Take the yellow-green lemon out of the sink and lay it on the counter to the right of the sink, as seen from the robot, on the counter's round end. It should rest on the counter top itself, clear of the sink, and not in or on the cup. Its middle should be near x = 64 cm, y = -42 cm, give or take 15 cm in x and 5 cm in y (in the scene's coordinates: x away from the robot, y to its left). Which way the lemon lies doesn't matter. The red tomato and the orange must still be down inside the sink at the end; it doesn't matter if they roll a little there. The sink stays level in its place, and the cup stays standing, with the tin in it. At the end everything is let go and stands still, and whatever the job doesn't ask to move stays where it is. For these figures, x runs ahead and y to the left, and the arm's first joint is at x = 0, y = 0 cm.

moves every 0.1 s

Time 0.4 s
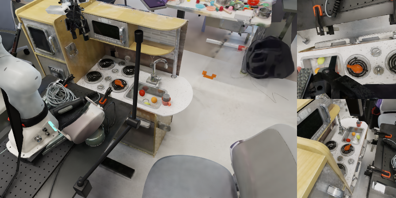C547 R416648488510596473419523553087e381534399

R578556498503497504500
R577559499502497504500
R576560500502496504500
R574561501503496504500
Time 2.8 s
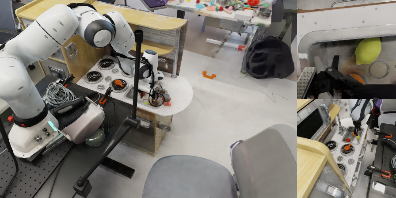C547 R500750480493599487413501548081e446597437

R504501505
R503501505
R502502503
R501502502
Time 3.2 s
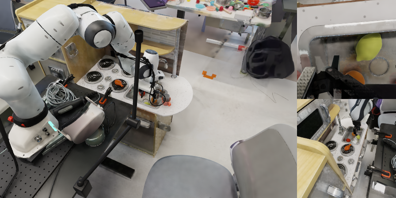C547 R501750481494599488412500548081e447598437

hold
hold
hold
hold
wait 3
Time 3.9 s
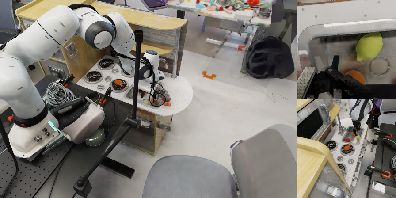C547 R501751481493599488412500548081e447599437

R496508500500498500490
R492518501500497500490
R492530499500497500490
R494539498500497499500
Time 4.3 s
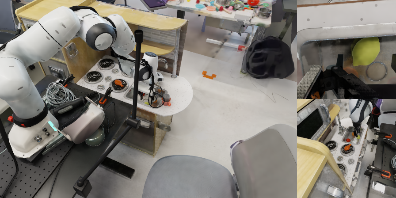C547 R499754481492599488411499546071e447600437

R499536499
R502530499
R504518500
R505508500
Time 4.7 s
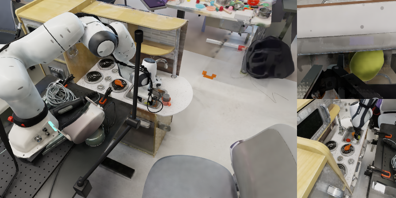C547 R497763480491599488411498546070e448608438

R506503500
R506500500
R505500500
R504501499
